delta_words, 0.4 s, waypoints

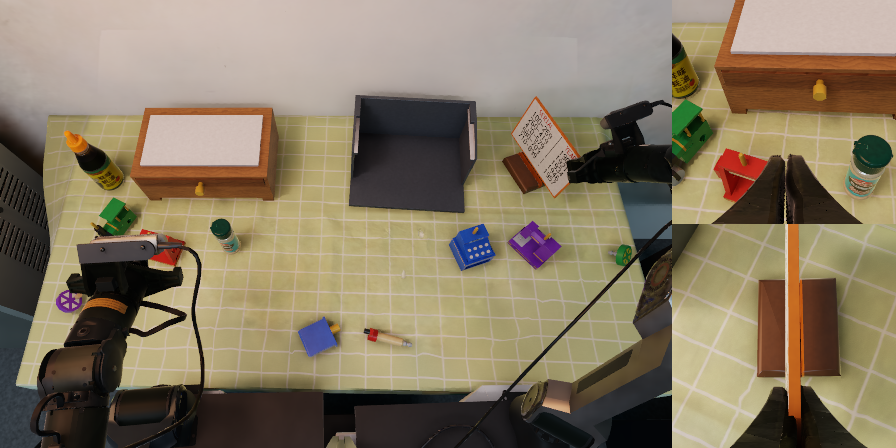R 434 717 435, -24 84 49, 93 5 37, 4. L -295 614 233, -10 55 83, 99 6 8, 0. Camera 861, -1 91 40, 100 1 0

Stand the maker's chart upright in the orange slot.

R right 2 down 11 away 1 tipright 1 close 4 L right 0
